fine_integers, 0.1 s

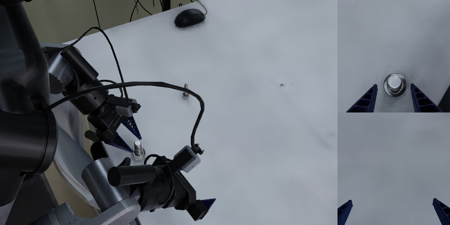R 337 -215 113, 79 13 -60, 15 -99 -1, 103. L 257 -9 57, 43 -54 -72, -78 -62 0, 45. Camera 53 -634 1038, 27 55 -79, 90 -44 0
33662,-21487,11303,-27303,-2029,-13714,10340,25678,-893,5688,23845,-11557,9613,4535

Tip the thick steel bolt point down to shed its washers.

33662,-21488,11303,-27303,-2029,-13714,10340,25980,-1395,5302,23835,-11517,9634,4434
